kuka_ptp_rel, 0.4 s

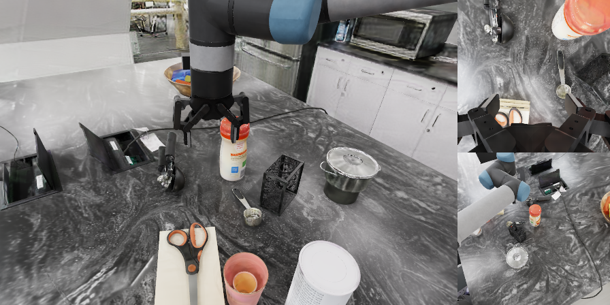R joints -174 -61 77 -105 -90 48, 667 202 202, 0 0 -100, -68 -73 0, 85. Camera 390 577 504, 43 -69 -58, -83 -55 4

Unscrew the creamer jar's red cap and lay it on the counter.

PTP_REL {A1 -8.81, A2 0.63, A3 -0.71, A4 0.20, A5 -0.24, A6 -7.36}
GRIP(85.0)
